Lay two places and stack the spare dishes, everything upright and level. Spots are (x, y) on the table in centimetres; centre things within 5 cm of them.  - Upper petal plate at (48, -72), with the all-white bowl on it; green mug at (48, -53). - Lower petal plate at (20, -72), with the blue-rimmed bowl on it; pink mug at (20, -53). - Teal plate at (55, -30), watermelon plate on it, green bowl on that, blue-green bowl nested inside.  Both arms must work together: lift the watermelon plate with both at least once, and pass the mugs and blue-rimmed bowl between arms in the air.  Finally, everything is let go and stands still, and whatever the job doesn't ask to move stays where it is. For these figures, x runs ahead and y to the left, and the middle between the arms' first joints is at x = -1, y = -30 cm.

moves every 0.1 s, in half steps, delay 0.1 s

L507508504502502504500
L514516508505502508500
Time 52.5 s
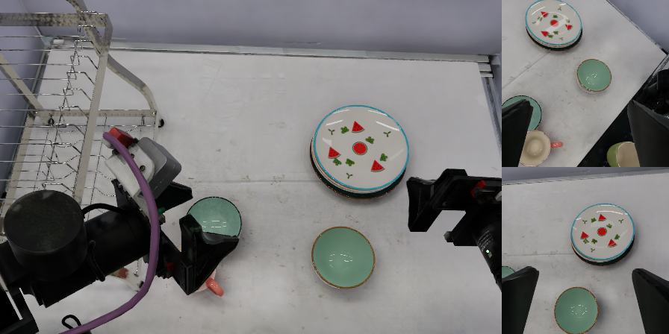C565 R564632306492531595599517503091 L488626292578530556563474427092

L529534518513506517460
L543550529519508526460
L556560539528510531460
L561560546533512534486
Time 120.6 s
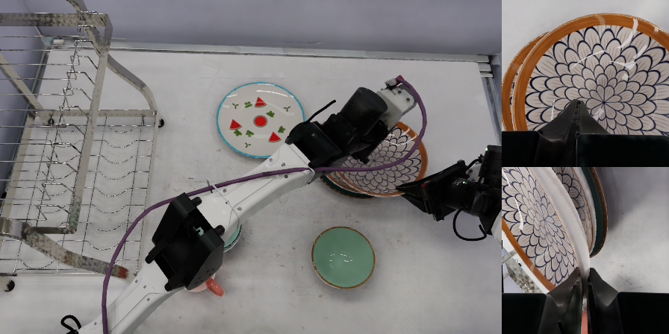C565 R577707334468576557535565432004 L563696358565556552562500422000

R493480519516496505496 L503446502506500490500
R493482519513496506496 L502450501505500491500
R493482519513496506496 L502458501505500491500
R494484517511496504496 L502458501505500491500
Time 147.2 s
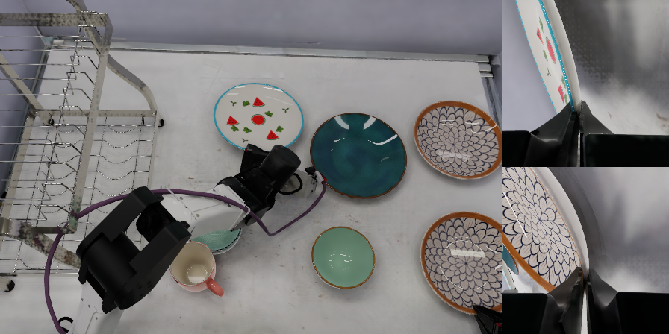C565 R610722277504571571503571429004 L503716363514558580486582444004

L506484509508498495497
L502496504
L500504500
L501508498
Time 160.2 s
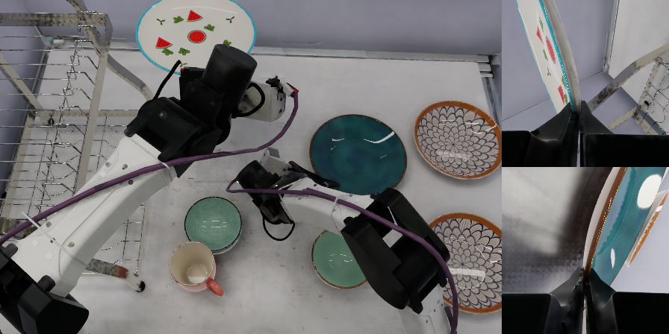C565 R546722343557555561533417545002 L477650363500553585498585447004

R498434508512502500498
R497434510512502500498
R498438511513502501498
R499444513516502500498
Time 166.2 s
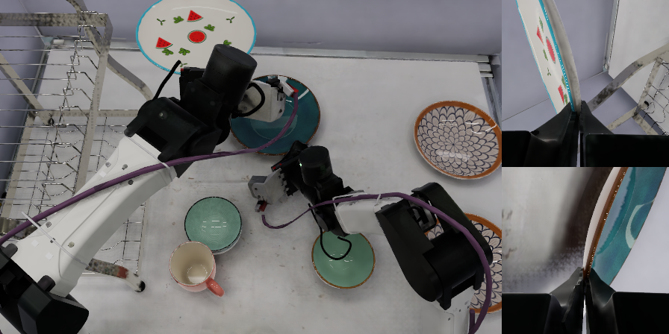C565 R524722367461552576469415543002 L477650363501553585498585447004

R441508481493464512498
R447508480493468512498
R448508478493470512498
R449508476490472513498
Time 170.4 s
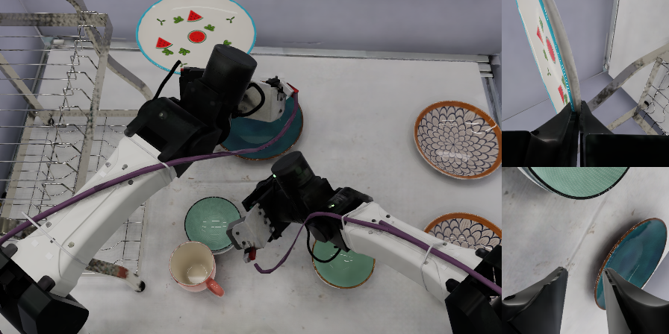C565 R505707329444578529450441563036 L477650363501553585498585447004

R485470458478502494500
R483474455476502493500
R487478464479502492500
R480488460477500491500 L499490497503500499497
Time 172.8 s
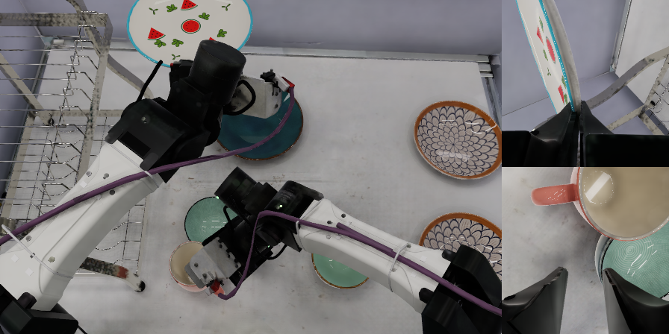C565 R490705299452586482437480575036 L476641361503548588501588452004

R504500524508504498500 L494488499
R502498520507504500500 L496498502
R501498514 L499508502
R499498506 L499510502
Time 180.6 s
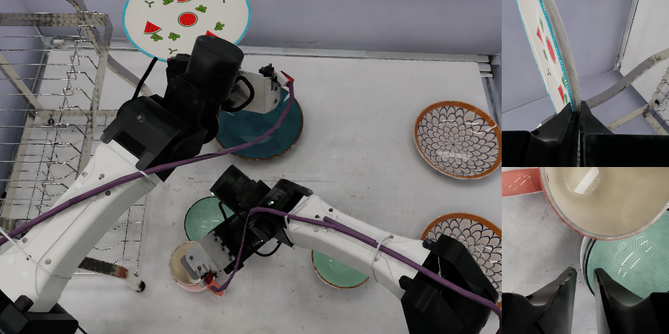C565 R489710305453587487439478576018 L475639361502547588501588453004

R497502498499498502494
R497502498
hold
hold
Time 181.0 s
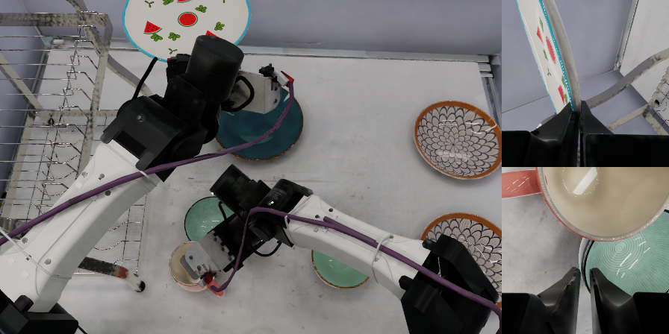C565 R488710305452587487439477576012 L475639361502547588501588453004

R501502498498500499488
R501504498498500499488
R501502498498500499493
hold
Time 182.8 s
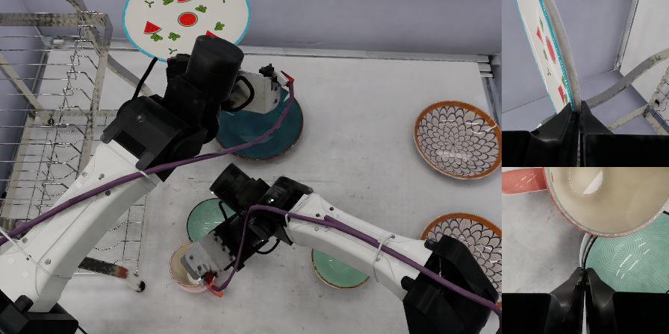C565 R490708304454588485438481576002 L475639361502547588501588453004

R492452516506500506498
R490464517508500507498
R490470517508498507498
R487470518509498508498
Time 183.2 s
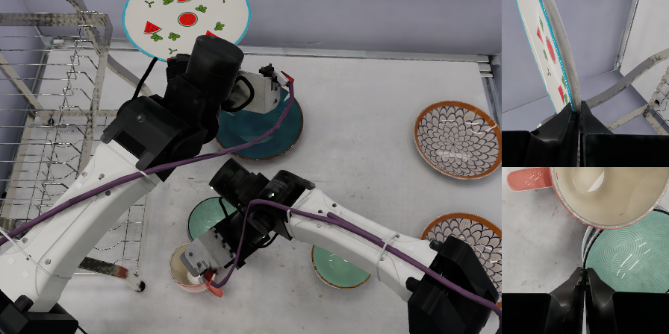C565 R490706303455588484438483577002 L475639361502547588501588453004

R487470518508498510498
R487472518508500510498
R487472518508498510498
R487474518509498508498
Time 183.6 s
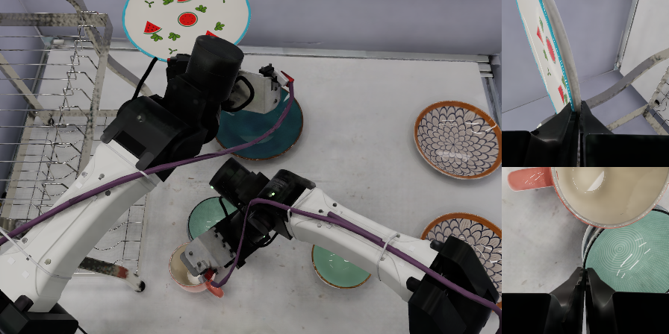C565 R490705304455588483438483577002 L475639361502547588501588453004

R488476516509498508498
R491484511506500506498
R497492505
R497492505
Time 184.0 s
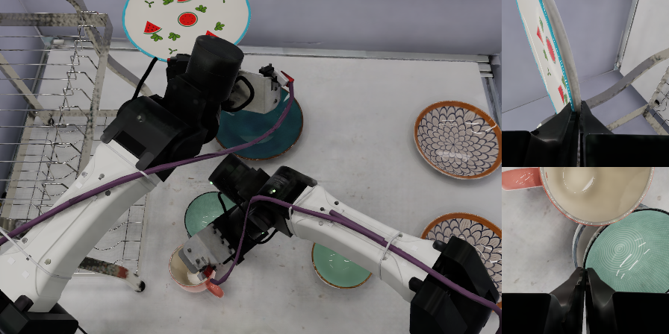C565 R489703305453587485438480576002 L475639361502547588501588453004

R497494505
R496494502
R496494502
R499494502
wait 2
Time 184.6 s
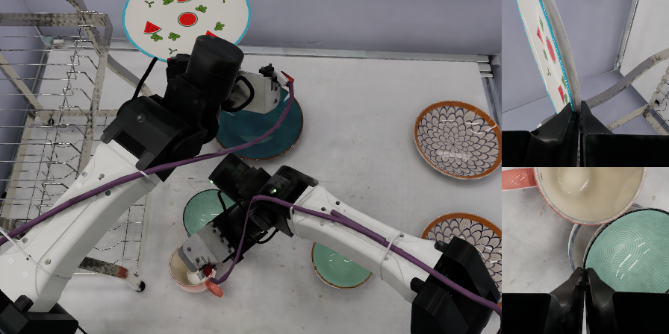C565 R488702306452587486438478576002 L475639361502547588501588453004

hold
R503504499
R503506499
R503506499
R501504498
R503504499
R503504499
R503504499
R503494499
R501486498
R508464498
R515442495501504498498
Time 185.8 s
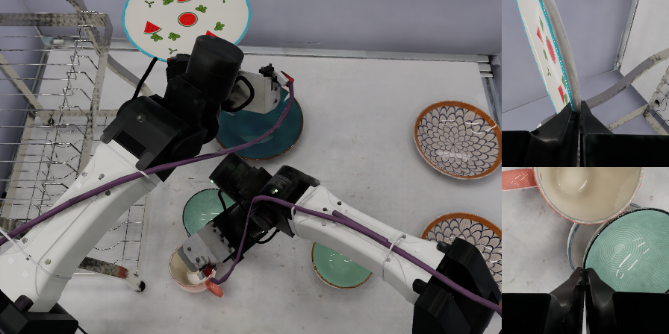C565 R489701306452587486438478576002 L475639361502547588501588453004

R535426488500510500498 L504512500
R555420482500516500498 L509522501500502500497
R557438483501516498498 L509526501
R572458478499520497498 L518548501500504500497
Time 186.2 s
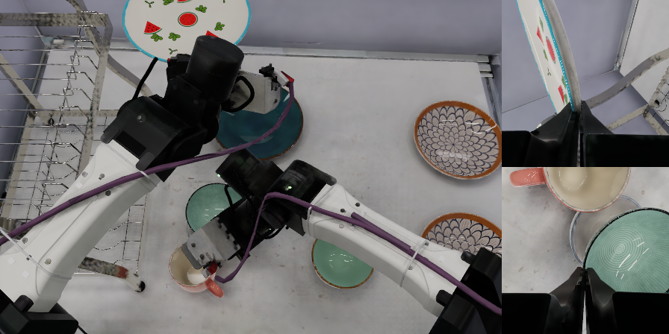C565 R492691305449585489442475577002 L475639361502547588501588453004

R582486472495524492498 L527562502500506500497
R593504470493528489498 L531566502503508499497
R594500473495530490498 L539572505504508498497
R593494474497532493498 L543574507506508494497
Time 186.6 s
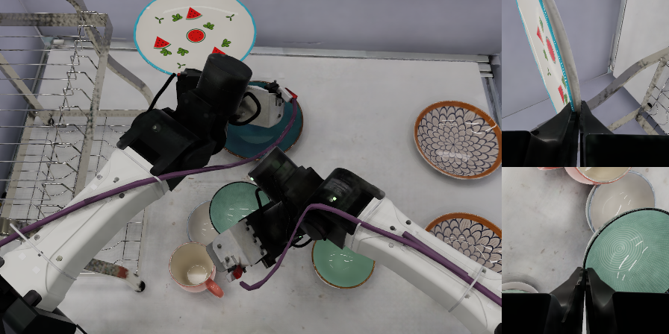C565 R503685301448585495450474583002 L478649360502549587498587451004

R591496473497532493498 L544572508507508492497
R592504471497530493498 L546576509507510492497
R590510470497530493498 L548580510507510492497
R590516468495528492498 L548586510506510494497
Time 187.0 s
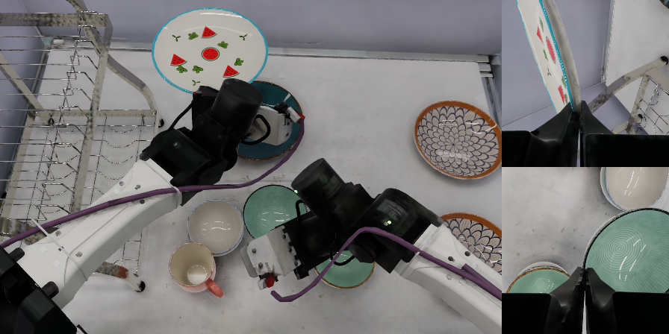C565 R516682297446584503462473588002 L482661360506549587497587451004

R590524468495526492498 L552594510505510496497
R588528467495524492498 L556604513502510497497
R586534466494522491498 L554612514501510498497
R581538467494520491498 L553620513500510500497
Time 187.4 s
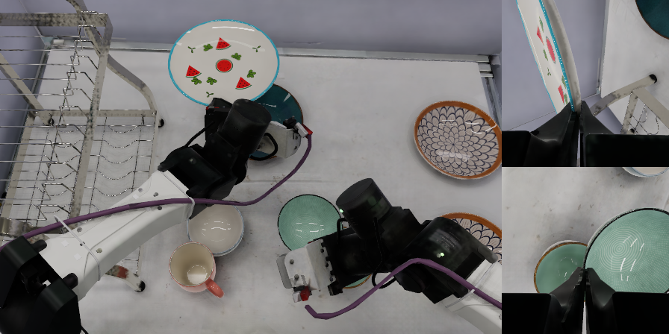C565 R529682292446584510473472592002 L488670360510546588498589454004

R572540469494518491498 L549620511499512502497
R566542472492516490498 L548610510500512500497
R545536480492512490498 L538584507500510500497
R532532486492508490498 L536574506501510498497
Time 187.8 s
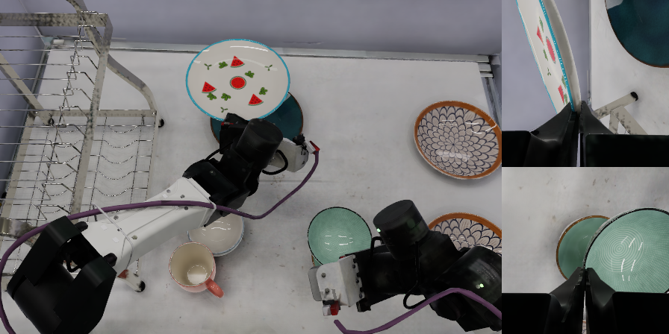C565 R540685287447583515482471594002 L493685362511547588496588453004

R521530492494504491498 L533566504501510498497
R520530494492504493498 L533568504500510500497
R519528495492504493498 L528574500496510502497
R515524495492504493498 L524574498495510504497
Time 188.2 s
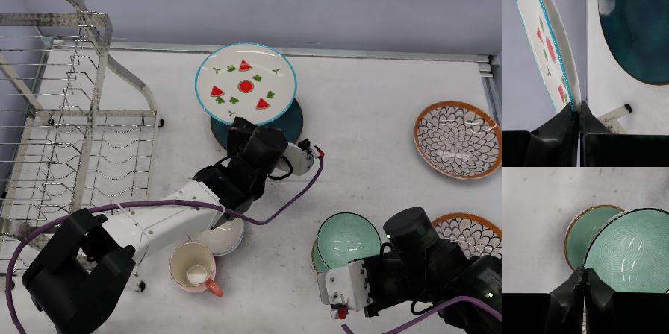C565 R543687285448584516485472595002 L497689363514544589497589455004

R510522495492500493498 L519566495495510504497
R509522494492500493498 L516560496495510504497
R508520495492500493498 L519558495496510502497
R505520496492498493498 L519558495495510504497
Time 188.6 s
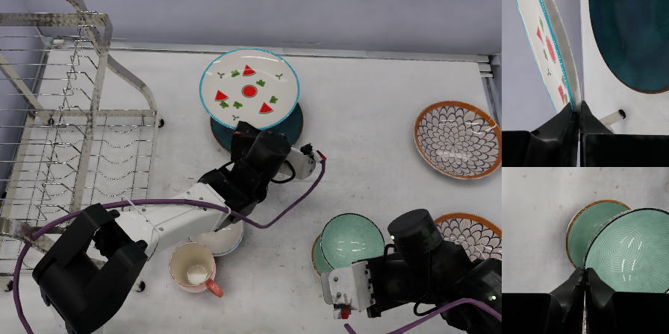C565 R544687285448584517486472595002 L498693363514545588497589455004

R505518496492498493498 L519562495495510504497
R504518498492498493498 L516562493494510506497
R504518498494498494498 L513556494494510506497
R503516499496498495498 L511550493494508506497
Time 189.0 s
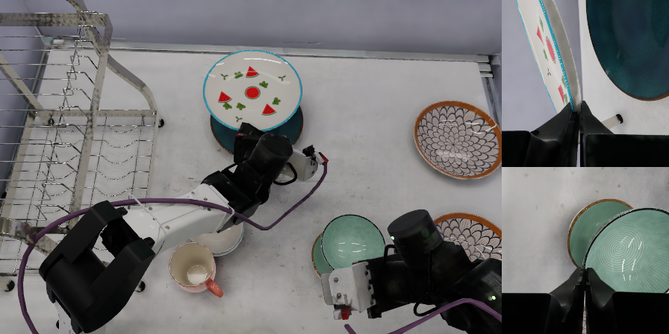C565 R544688285449584516486473595002 L500695363515544588497590456004

R503508499 L510546492495508504497
L510544492495508504497
L509544494495508504497
L507542492494508506497
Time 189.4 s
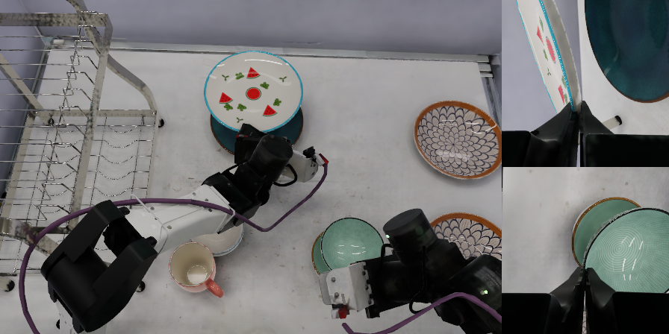C565 R545690284451586514485476596002 L500697363516544588497590456004

L506532494495506504497
L504514498
L504496500
L502488504
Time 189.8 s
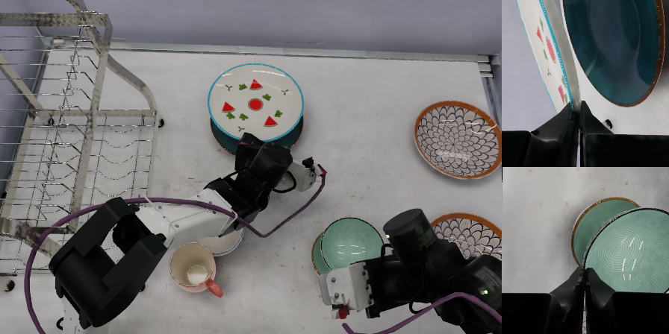C565 R545690285451586514484475596002 L501703362517548586493588453004

L501488503
L499490502
L497492501
L497492501
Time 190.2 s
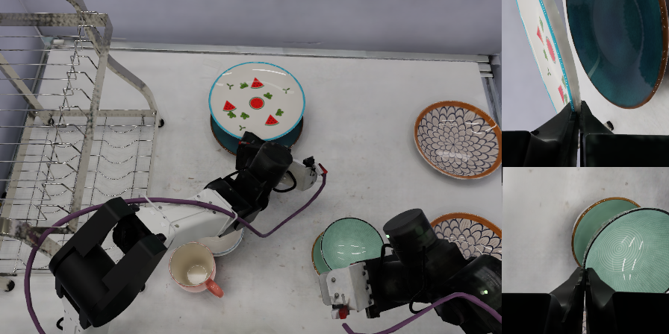C565 R545690284451586514484476596002 L501702362518547587493588454004

L499506502500500500497
L499518502497500501497
L501544503495500501497
L503572502492500502497
L502594501489500503497
L501602498489500503497
L499586497491500499497
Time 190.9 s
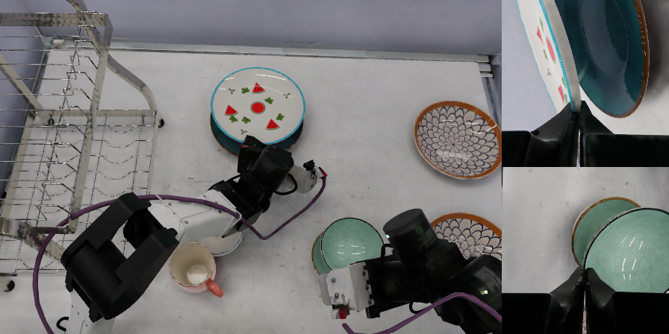C565 R545690284451586514484476596002 L502710363517549586492587452004

L499566497
L498544499499498495497
L500530500499498495497
L498522499
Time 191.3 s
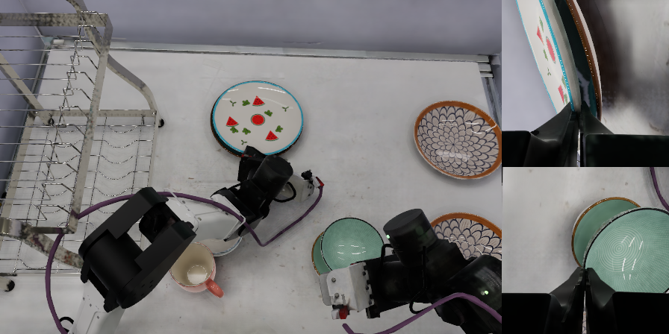C565 R545690284450586514484475596002 L502719362517551584490586450004

L496520500
L495520497
L495522497
L496512502497498498523
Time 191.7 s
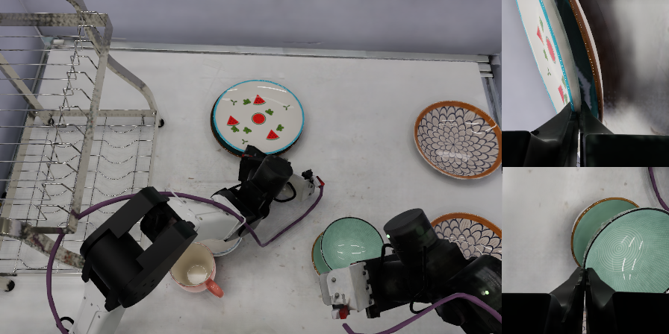C565 R545690285450586514484475596002 L502718363518550585491587451004

L496504507497498498523
L497506505496498500520
L493512500492498502500
L493514500488498504500
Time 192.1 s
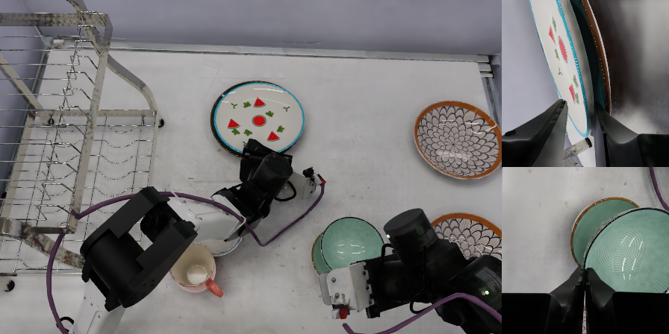C565 R545690285450586514484475596002 L503717363519548586493588453026

L493516500482498506500
L493518500470498507500
L494520499459500510500
L490526497448500513500
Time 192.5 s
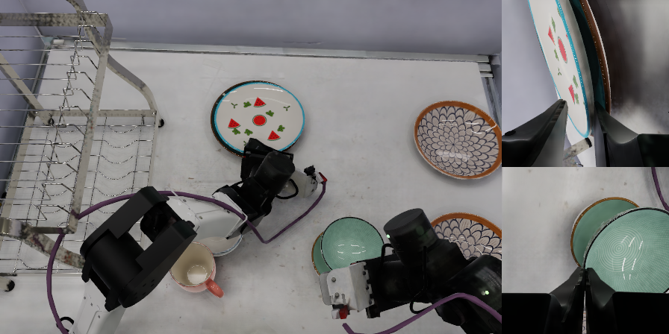C565 R545690285450586514484475596002 L504716364518550584493586450026

L484534492437500516500
L476542486430500519500
L470556477424500522500
R499506502 L464572467420500524500
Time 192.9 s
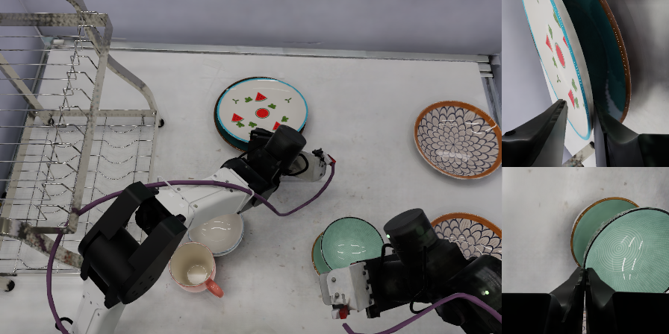C565 R545690285450586514484475596002 L507711368519563575493577437026

R498514503498502499498 L457584455418502528500
R497530505498502496498 L452576448423500526500
R494548506 L449560441432500524500
R494568506496500495498 L448538438443498521500
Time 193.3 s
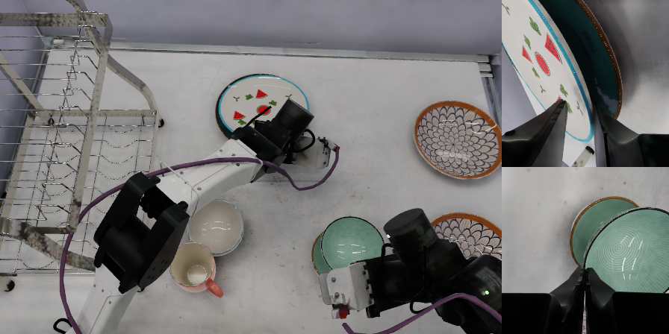C565 R545690285451586515485474595002 L508714369517579558488560421026

R495580504493500496498 L449526437454498519500
R493572503 L452522441461498518500
R492560505 L453520446466496517500
R492548505 L458508454471496513500
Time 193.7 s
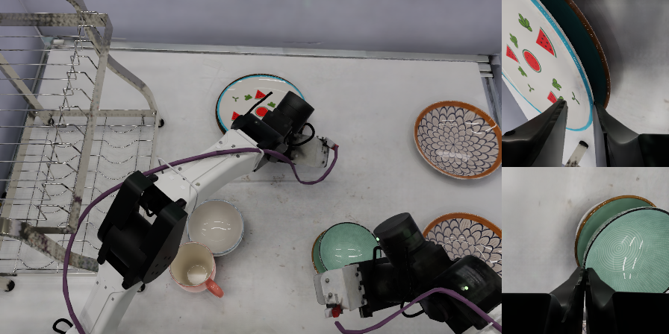C565 R545699285453587513485478596002 L507714366514586549486551415026

R493544503 L464502459475496511500
R495540501 L458508454473496514500
R496540500 L456510450470496515500
R497534498 L457510451471496513500
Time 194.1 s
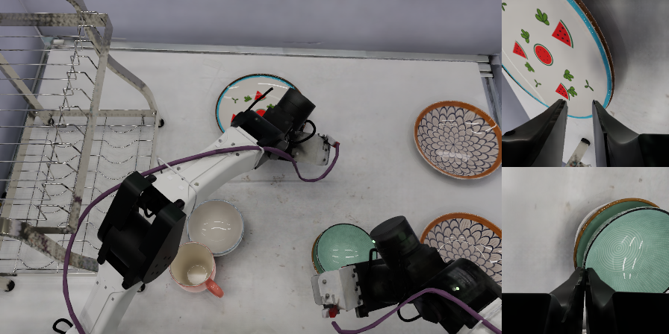C565 R545703286452587514485476596002 L507711366515586549486551415026

R498534496 L457508451473496514500
R498534496 L457506451473496514500
R499536495 L457504451473496514500
R499532495 L460502455474496512500
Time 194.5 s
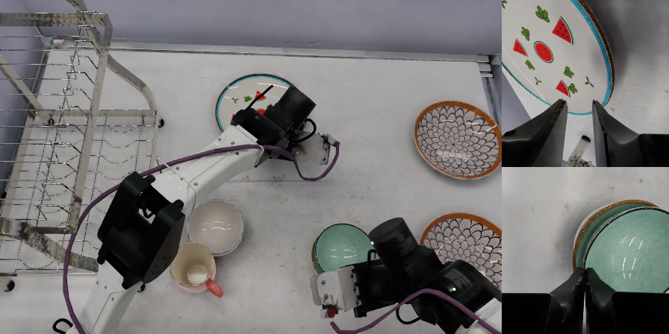C565 R544705286452587514485476596002 L507710366514586549486551415026

R499528495 L460508455474496512500
R499524495 L459514452474496512500
R500524493 L459516452474496512500
R500524493 L459516452474496512500
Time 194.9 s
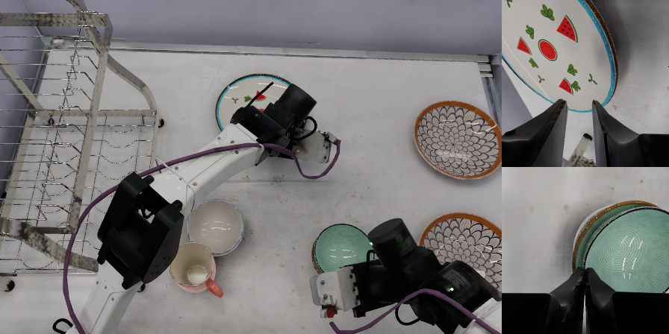C565 R544705287452586515485475596002 L507709366514586549486551415026

R501524491 L460514455474496512500
R501520491 L462512458477498512500
R500512496 L468512464479498511500
R500510496 L474512470485500510500
